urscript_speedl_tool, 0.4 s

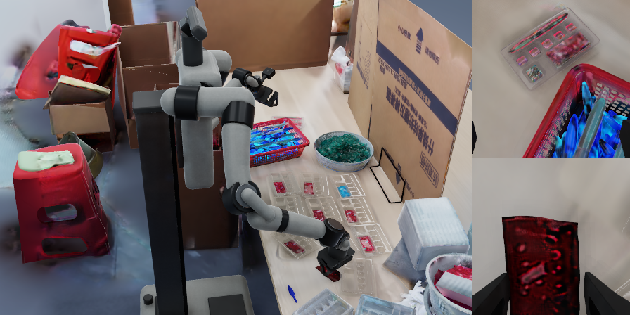R 298 1265 1223, -10 98 15, 80 -1 60, 47. L 132 1095 2028, 46 71 54, 76 1 -65, 89. Base. Camera 1283, 0 56 83, 100 0 0

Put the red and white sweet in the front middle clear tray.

speedl(in_tool([0.001, -0.003, 0.010, 0.00, 0.00, 0.00]), a=5) # right
rq_move(181) # right
speedl(in_tool([0.000, 0.000, 0.000, 0.00, 0.00, 0.00]), a=5) # left
rq_move(3) # left
set_base([0.000, 0.000, 0.000])
